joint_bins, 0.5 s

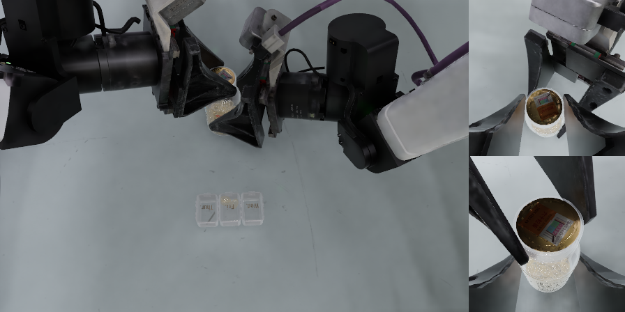R joints 23 128 56 56 -49 -11, 404 -3 37, 29 94 -18, 95 -30 0, 50. L joints -25 114 62 28 45 18, 404 -7 105, 29 -92 -27, -95 -30 -1, 39. Camera 96 -14 459, 48 0 -88, -6 -100 -3

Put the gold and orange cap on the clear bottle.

119 139 168 58 79 83 26 138 150 178 46 176 189 0
